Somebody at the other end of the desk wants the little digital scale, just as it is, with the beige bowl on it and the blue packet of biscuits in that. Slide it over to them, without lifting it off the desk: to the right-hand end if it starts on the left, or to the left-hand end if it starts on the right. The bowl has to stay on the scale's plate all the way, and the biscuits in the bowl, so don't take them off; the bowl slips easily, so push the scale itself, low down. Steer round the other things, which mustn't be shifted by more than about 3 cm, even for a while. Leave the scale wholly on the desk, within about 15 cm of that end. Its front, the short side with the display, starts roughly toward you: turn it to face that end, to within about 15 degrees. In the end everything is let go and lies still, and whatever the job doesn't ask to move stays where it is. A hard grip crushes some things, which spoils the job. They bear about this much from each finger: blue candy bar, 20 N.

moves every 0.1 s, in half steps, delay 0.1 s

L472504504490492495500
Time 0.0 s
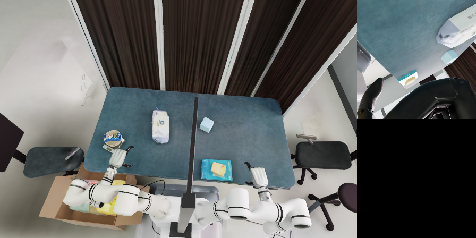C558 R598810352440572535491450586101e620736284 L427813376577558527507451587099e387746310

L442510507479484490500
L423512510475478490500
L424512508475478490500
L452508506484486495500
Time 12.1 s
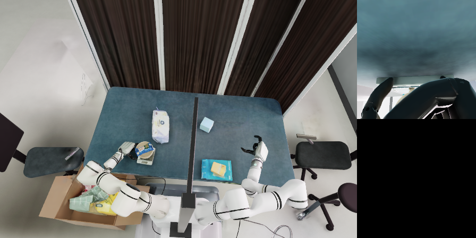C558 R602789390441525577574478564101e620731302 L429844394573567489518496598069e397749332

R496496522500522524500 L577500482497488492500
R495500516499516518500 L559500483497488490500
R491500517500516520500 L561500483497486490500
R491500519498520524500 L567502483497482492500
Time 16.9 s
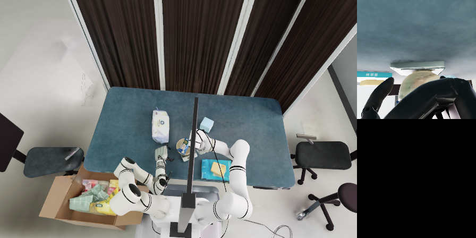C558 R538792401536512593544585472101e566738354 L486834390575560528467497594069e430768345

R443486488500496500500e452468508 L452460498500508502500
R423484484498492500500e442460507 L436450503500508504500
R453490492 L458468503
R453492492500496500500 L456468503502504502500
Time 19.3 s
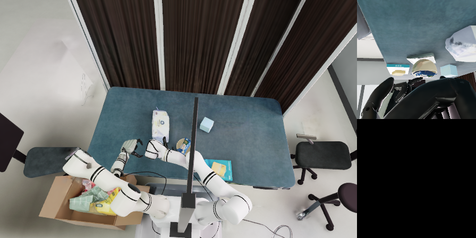C558 R483809397521512597548585479101e515738339 L442810385577563509490497599069e394719333

R506554506
R508558503
R506546504
R502526502
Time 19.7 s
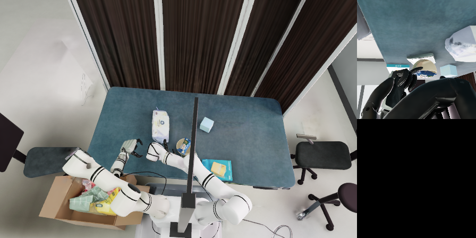C558 R483818398521512597548585479101e514742336 L441810386577563510490497599069e394719333

R502520500
R506522502
R508524501
R508520501
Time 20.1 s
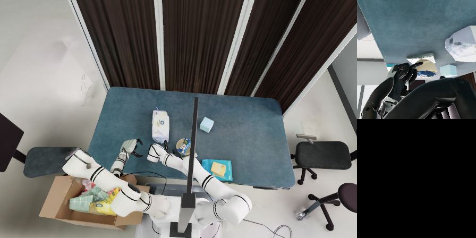C558 R484823398521512597548585479101e513745335 L441810386577563510490497599069e394719333

R504516500
R504516500
R504514500
R504516500e502502500
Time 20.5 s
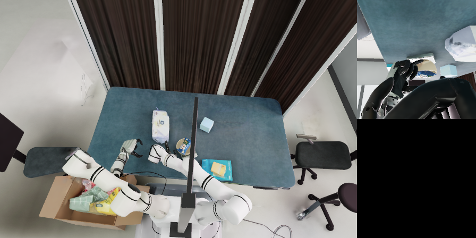C558 R485826399521512597548585479101e513747334 L441810386577563510490497599069e394719333

R504512500
R500506498
hold
hold
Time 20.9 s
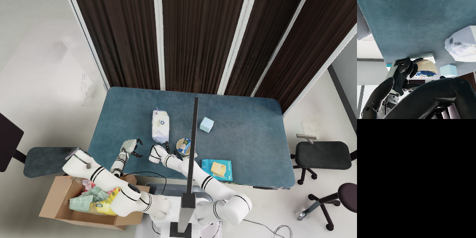C558 R486827399521512597548585479101e512747333 L441810386577563510490497599069e394719333

hold
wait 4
R508514501
R516526505500498500500
R527530508e534514527
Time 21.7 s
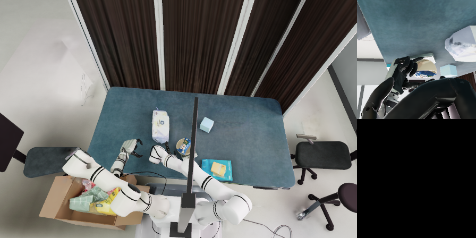C558 R486829399520512597548585479101e513748334 L441810386577563510490497599069e394719333

R529524510
R527512512
R523502514
R523496516
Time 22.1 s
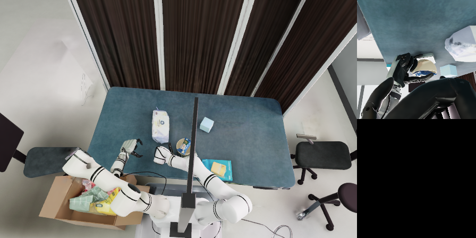C558 R491834400520513597549585479101e519750338 L441810386577563510490497599069e394719333

R525496516500504500500
R536496523500510500500
R544498527500512500500
R557498532502514500500
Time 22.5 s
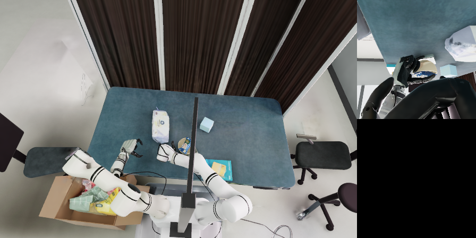C558 R496833403523513596547585477101e523750341 L441810386577563510490497599068e394719333

R563496533502514498500
R571496535502514498500
R573496534500516500500
R558498525500512498500e521490514
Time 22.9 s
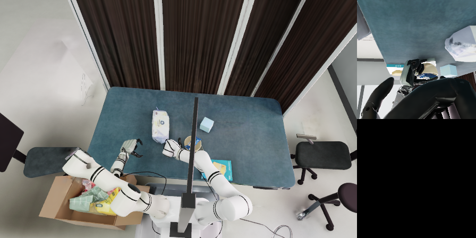C558 R508834409532513594545585473101e528750344 L441810386577563510490497599068e394719333

R556496524502512498500
R562498523500514500500
R558496522500512500500
R560496519502514500500
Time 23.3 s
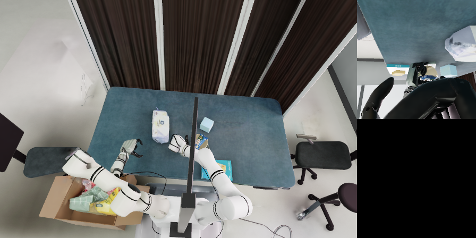C558 R519833413540513591543585469101e533749347 L441810386577563510490497599068e394719333

R566498521502514500500
R562498519500512498500
R560498517500512498500
R565498515500514500500
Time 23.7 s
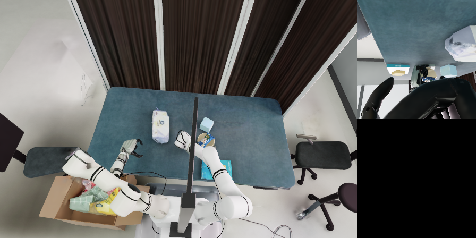C558 R530833417547513587540585466101e538749349 L441810386577563510490497599068e394719333

R561496513500512500500
R561496511502512498500
R567498511500514498500
R563498511500512498500
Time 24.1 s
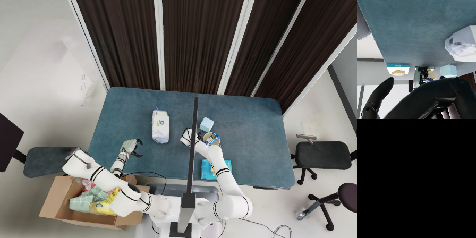C558 R542833419554513583537585463101e544749350 L441810386577563510490497599068e394719333

R557496508502512500500
R550498504500510500500
R555498506500510498500
R544498505500510498500
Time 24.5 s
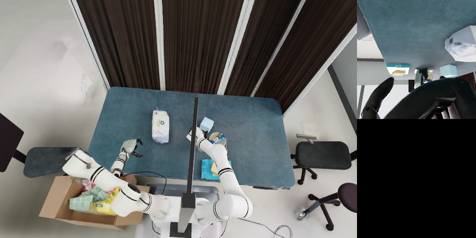C558 R552833420560513579534585460101e548749351 L441810386577563510490497599068e394719333

R534498503500508500500
R526498502
R524498500502504500500
R522498500
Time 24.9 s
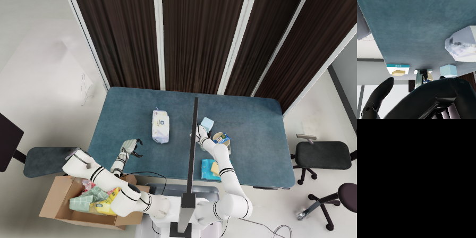C558 R558833421563513576532585458101e551749352 L441810386577563510490497599068e394719333

R522498502500504498500
R520498502
R516498501
R514500499500502500500
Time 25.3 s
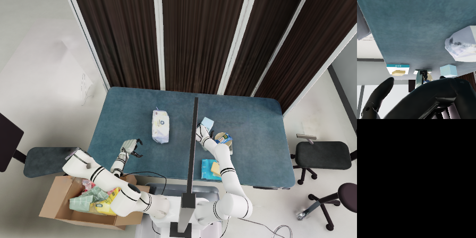C558 R561833421565513575532585458101e552749352 L441810386577563510490497599068e394719333

R514496501
R508498501
R506498502
R506498502
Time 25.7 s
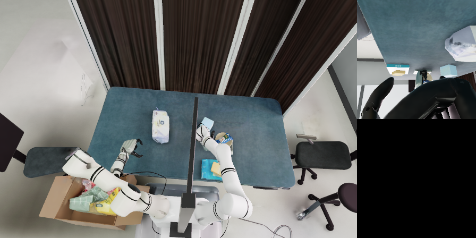C558 R562833421566513574531585458101e553749352 L441810386577563510490497599068e394719333

hold
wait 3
R516498503500504500500
R528498504500506500500
R544498505500510500500
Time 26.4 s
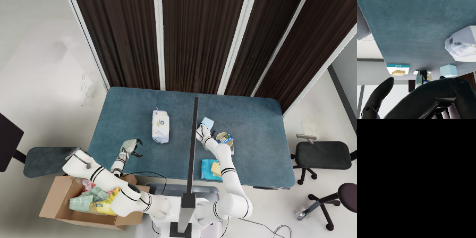C558 R564833421566512574531585457101e554749352 L441810386577563510490497599068e394719333

R552500502500510500500
R564500501500512500500
R572500500500512500500
R552500498502508502500e528500500
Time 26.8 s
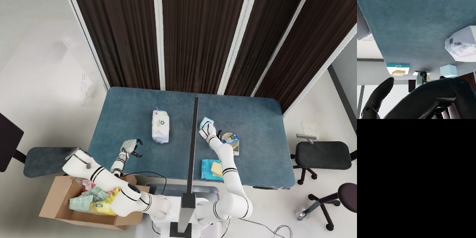C558 R576833422571512569529585455101e557749352 L441810386577563510490497599068e394719333

R550500494500508502500
R560500493500510500500e530502498
R562498493500512500500
R559500491500508500500
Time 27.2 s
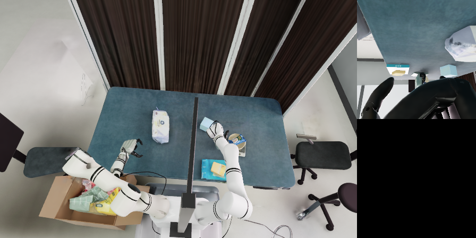C558 R587833421575512565526585454101e563749351 L441810386577563510490497599068e394719333

R565500487500510500500
R559500487500510500500
R555498488500508500500
R549500488502508502500
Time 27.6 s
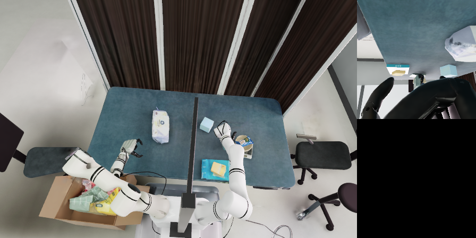C558 R599833418579512560523585452101e569749351 L441810386577563510490497599068e394719333

R549500486502508500500
R537500491
R530498494500504500500
R526498494
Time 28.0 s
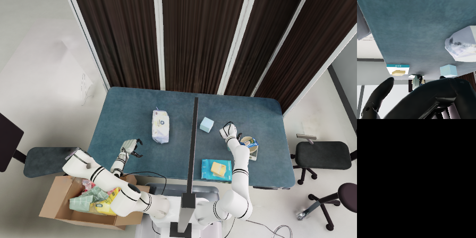C558 R607833416581512557521585452101e575749349 L441810386577563510490497599068e394719333

R520500494
R516500495500502500500
R514500495
R514500495500504500500
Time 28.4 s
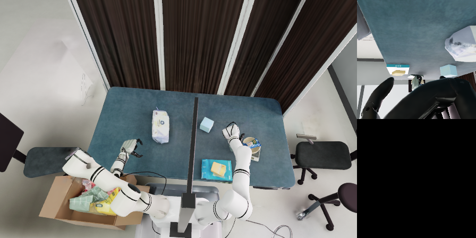C558 R611833415582512556521585451101e577749349 L441810386577563510490497599068e394719333

R516500495
R512500497
R506500500
hold
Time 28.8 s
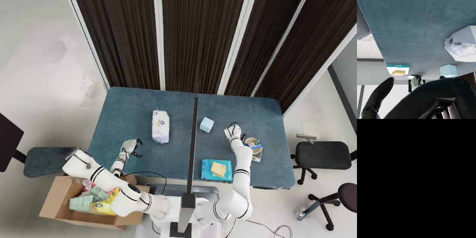C558 R613833414583512555520585451101e578749348 L441810386577563510490497599068e394719333

hold
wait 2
R505500486
R508500473500496500500
R517500457498488500500
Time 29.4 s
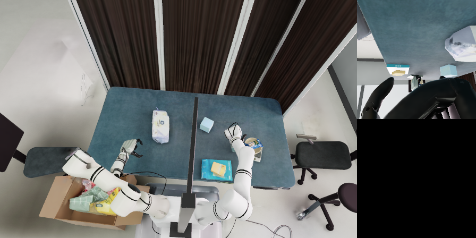C558 R613833413583512555519585452101e582748347 L441810386577563510490497599068e394719333

R522500446498482498500
R527498440498476498500
R525498440500472498500
R528498448500470498500
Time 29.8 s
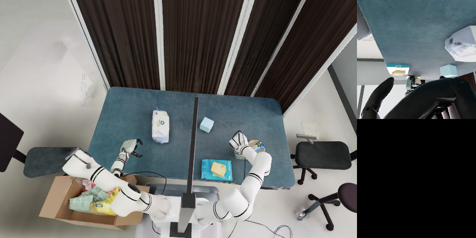C558 R616833403573513567526585455101e598744337 L441810386577563510490497599068e394719333

R530500453500466498500
R533498463500466500500
R538500467500466500500
R536500477502470500500
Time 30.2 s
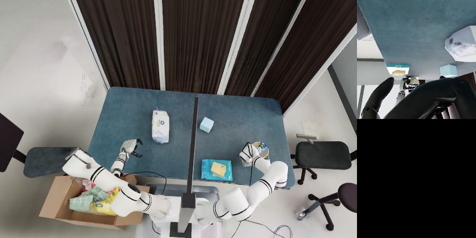C558 R621833395557513581536585461101e610740325 L441810386577563510490497599068e394719333

R534500479502472500500
R529500484500472500500
R529500484500476500500
R527500488500480502500e513492465
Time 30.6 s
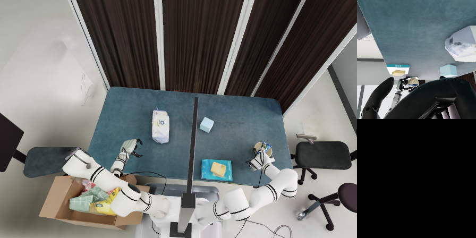C558 R628833391535512593545585472101e616735314 L441810386577563510490497599068e394719333

R527500488500482502500
R527498492502484500500
R527498492502484498500
R529500492500484498500
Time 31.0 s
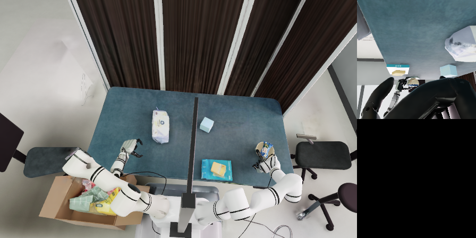C558 R633833389520512597549584479101e618734309 L441810386577563510490497599068e394719333

R532502493500486496500
R536502495502492496500
R534502497502496494500
R536504501500500494500
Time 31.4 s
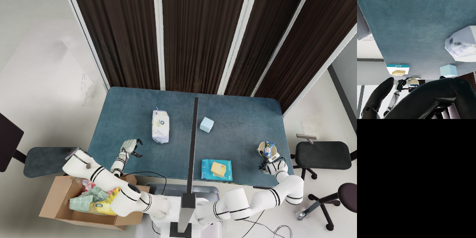C558 R640833388511512599555582484101e619734307 L441810386577563510490497599068e394719333

R535506505499498492500
R537506513499502490500
R536506519499502490500
R536506527501502490500
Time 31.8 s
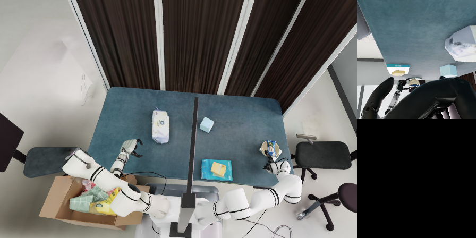C558 R647833388512511599559579484101e618735308 L441810386577563510490497599068e394719333

R537506531501502490500
R516506523
R512506521
R516506523
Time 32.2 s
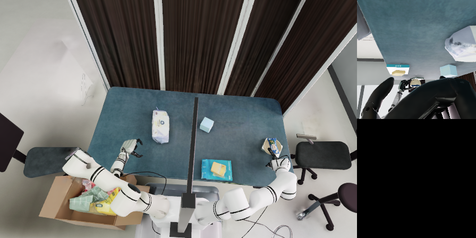C558 R655833394513510599565574484101e616740313 L441810386577563510490497599068e394719333

R514506523500504502500
R505506518
R501508516
R501508514
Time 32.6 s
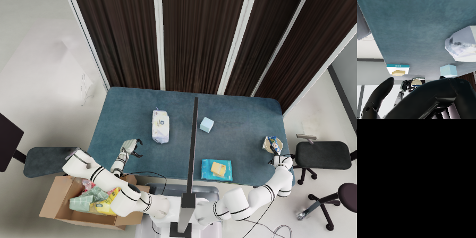C558 R660833398514510599566573483100e614744317 L441810386577563510490497599068e394719333

R499508512
R497508510
R497508510
R497508512
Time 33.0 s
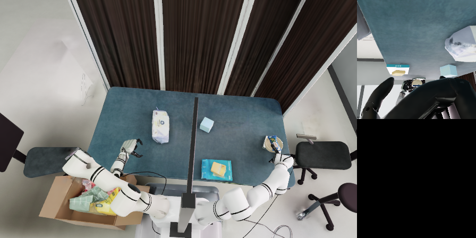C558 R662833400514510599566573483100e612746319 L441810386577563510490497599068e394719333

R497508510
R492508505
R490508501
R488508501
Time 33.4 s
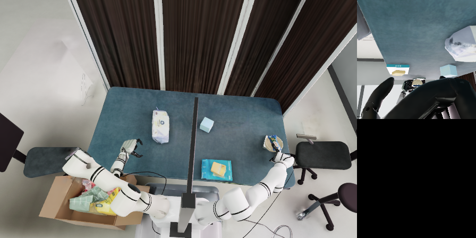C558 R663833402514510598566574483100e610748322 L441810386577563510490497599068e394719333

R488508501
R488508501
R490508501
R490508501
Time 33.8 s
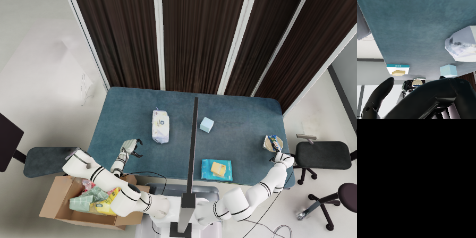C558 R663833402515510598565574483100e610748322 L441810386577563510490497599068e394719333

R490508499
R490508499
R490508499
R492508499
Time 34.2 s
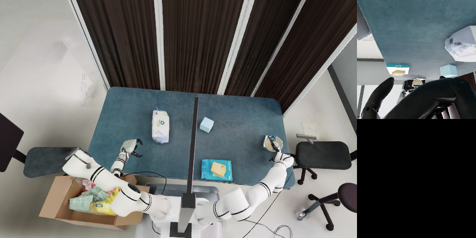C558 R662833402514509599566574483100e610748322 L441810386577563510490497599068e394719333

R492508499
R492508499
R492508499
R492508499
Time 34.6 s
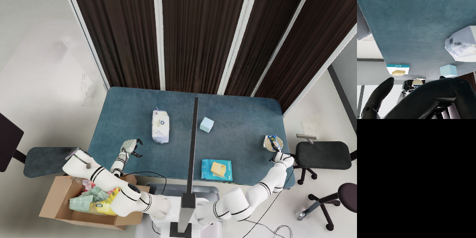C558 R662833402514510599566574483100e610748322 L441810386577563510490497599068e394719333

R493502489
R492496479
R488500473491490491500
R488506471486480479500
R488504481486472475500
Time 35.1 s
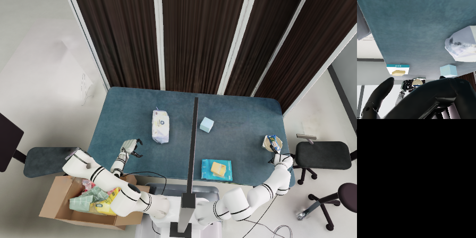C558 R659834398511513599568572483100e613744318 L441810386577563510490497599068e394719333

R491502483486472473500
R493502489488474475500
R489504491486472475500
R494504494486474475500
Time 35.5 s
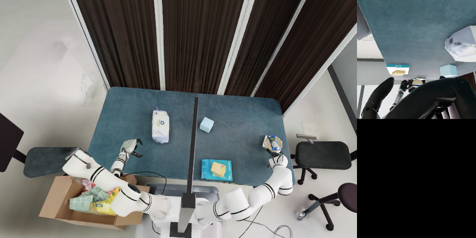C558 R656836395496522597581558490100e614740318 L441810386577563510490497599068e394719333

R492506497486472473500
R496506498486474475500
R496508498484474475500
R496508500486474477500
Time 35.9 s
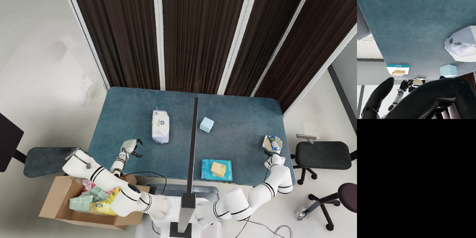C558 R655838393483534593590543500100e614740319 L441810386577563510490497599068e394719333

R494510498486474477500
R496510498486476477500
R496510498486474477500
R501508508493484487500
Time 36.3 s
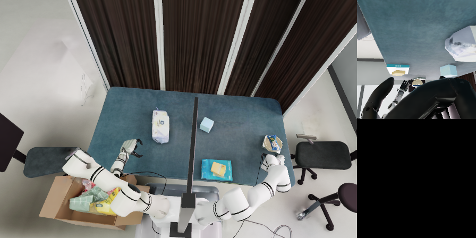C558 R654840393474547585595528513100e612741321 L441810386577563510490497599068e394719333

R505506516498496494500
R506502522
R506500522
R512498521
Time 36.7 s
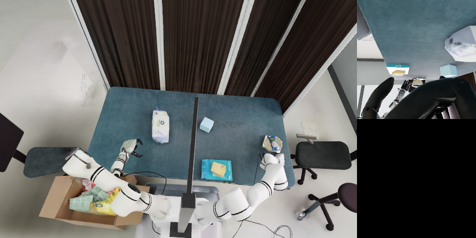C558 R655841395473550582596524517100e610743323 L441810386577563510490497599068e394719333

R516498525
R516498525
R512498523
R510498519
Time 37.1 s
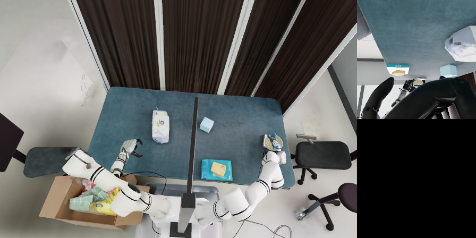C558 R658841398473551582596524517100e608746326 L441810386577563510490497599068e394719333

R503498514
R503498514
R505498516
R505496518
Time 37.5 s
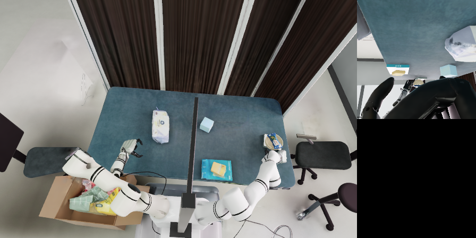C558 R660842400473551582596524517100e606748328 L441810386577563510490497599068e394719333

R503496518
R503496516
R501496512
R499496508
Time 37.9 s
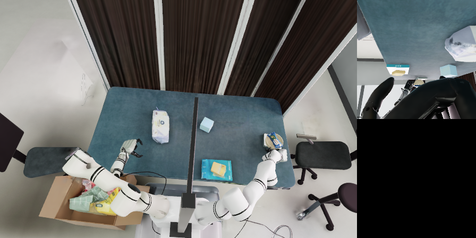C558 R661842402473551582596524516100e604751329 L441810386577563510490497599068e394719333

R498496506
R498496506
R498496506
R498496506
R500496504
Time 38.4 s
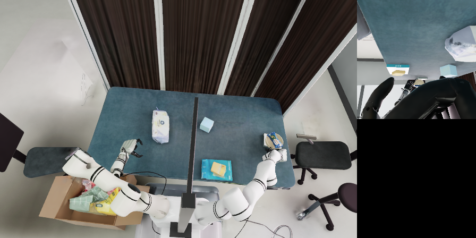C558 R661842403473550582596525516100e603751329 L441810386577563510490497599068e394719333

hold
hold
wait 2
R496490474
R490482449
